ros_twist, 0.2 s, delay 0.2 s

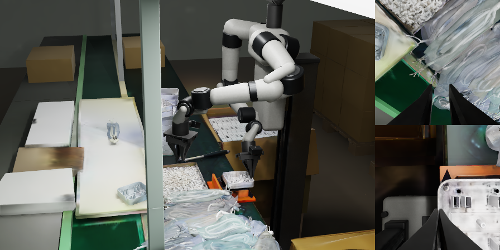R 116 209 70, 2 53 -85, 100 -3 1, 2. L 421 336 242, 0 0 -100, -76 64 0, 19. Camera 679 1745 944, -18 -91 -38, -98 20 0

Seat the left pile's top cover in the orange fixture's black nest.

right_twist: {linear: {x: 0.010, y: 0.001, z: -0.026}, angular: {x: -0.04, y: 0.00, z: 0.00}}
right_gripper: {position: 0.000}
left_twist: {linear: {x: 0.000, y: 0.000, z: 0.000}, angular: {x: 0.00, y: 0.00, z: 0.00}}
left_gripper: {position: 0.020}
